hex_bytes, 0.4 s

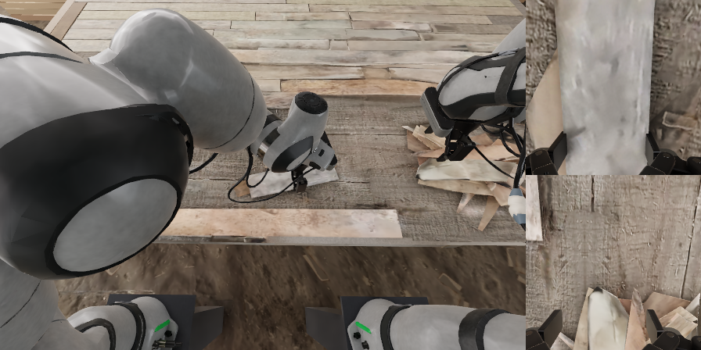R 481 554 376, 7 100 0, -3 0 100, 90. L 102 708 353, 1 100 1, 22 1 -97, 80. Camera 706, 0 89 46, 100 0 0

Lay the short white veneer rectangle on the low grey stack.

80080080080080080000A8028066D680480B7F93CF
